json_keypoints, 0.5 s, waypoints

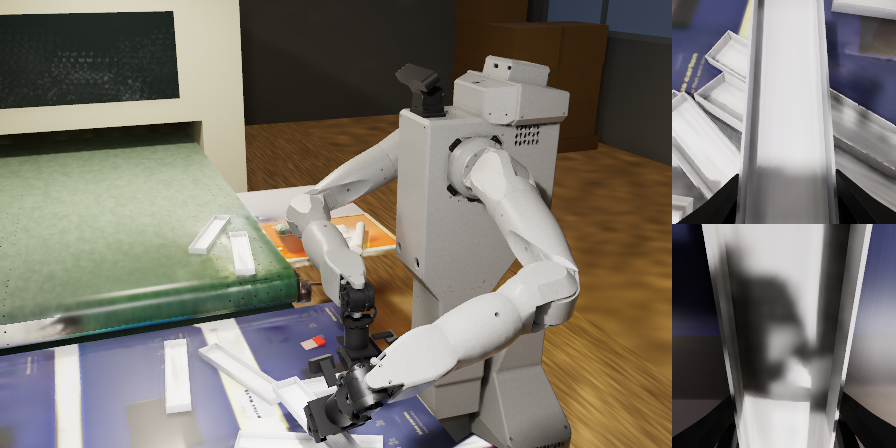R 389 288 16, 1 1 -100, -3 100 1, 55. L 563 596 135, 13 -65 -74, -98 -20 1, 55. Base. Camera 887 1660 936, -29 -89 -34, -95 31 0
{"right": {"points": [388.7, 287.4, 136.5, 390.6, 250.9, 16.2, 388.3, 325.6, 16.7]}, "left": {"points": [546.6, 674.7, 224.7, 526.1, 588.5, 135.6, 599.0, 603.8, 135.2]}, "base": [0.0, 0.0, 0.000]}

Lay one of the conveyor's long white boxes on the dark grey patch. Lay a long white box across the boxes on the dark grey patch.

{"right": {"points": [388.9, 285.9, 134.4, 390.2, 251.3, 14.2, 388.1, 321.9, 14.6]}, "left": {"points": [546.5, 674.8, 224.7, 528.3, 589.0, 135.6, 596.8, 603.3, 135.3]}, "base": [-0.1, -0.1, 0.000]}
